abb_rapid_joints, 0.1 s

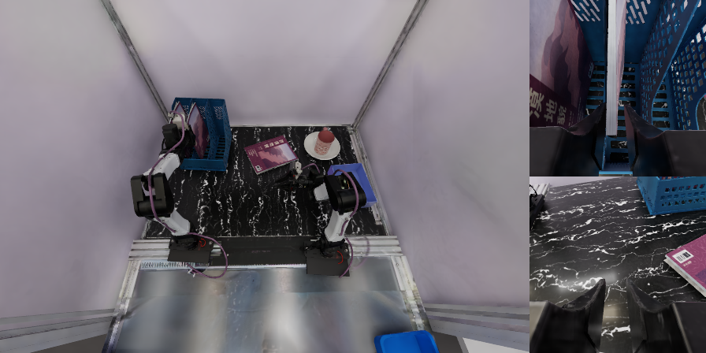R joints 13 105 29 68 -72 -3, 281 -70 108, 7 100 -4, 99 -8 -7, 23. L joints 10 92 61 10 9 0, 480 368 195, 93 1 -36, 3 -100 6, 20. Camera -189 -31 975, 50 2 -86, 5 -100 1
T_ROB_R: MoveAbsJ [13.3,105.4,29.2,68.0,-72.0,-3.4], vmax, fine, tool0;
T_ROB_R: g_MoveTo 23.2;
T_ROB_L: MoveAbsJ [9.8,92.2,60.6,10.2,8.9,0.1], vmax, fine, tool0;
T_ROB_L: g_MoveTo 20.3;

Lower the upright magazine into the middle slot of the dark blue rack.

T_ROB_R: MoveAbsJ [14.7,106.1,26.4,73.0,-64.4,9.8], vmax, fine, tool0;
T_ROB_L: MoveAbsJ [10.4,86.6,56.1,7.6,9.2,1.0], vmax, fine, tool0;
T_ROB_L: g_MoveTo 20.9;
